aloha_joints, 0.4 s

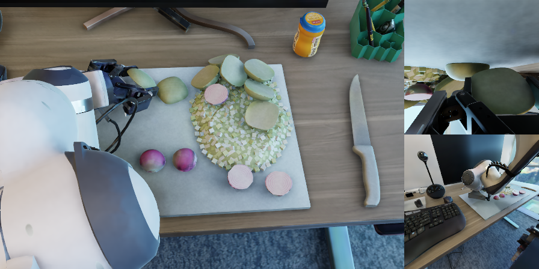R joints 24 67 -15 -73 -75 134 129, 806 49 40, 56 -67 -48, 77 64 0, 68. Camera 152 -2 861, 54 -7 -84, -3 -100 6
[0.425, 1.167, -0.254, -1.267, -1.302, 2.338, 2.246, 0.76]

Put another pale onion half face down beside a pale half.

[0.431, 1.207, -0.250, -1.210, -1.297, 2.310, 2.241, 0.31]
